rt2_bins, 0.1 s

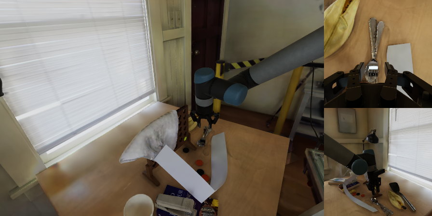R 514 -300 110, -5 -23 -97, -98 20 1, 39. Camera 567 374 581, 20 -86 -48, -98 -17 -10

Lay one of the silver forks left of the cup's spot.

0 128 128 128 128 128 128 136
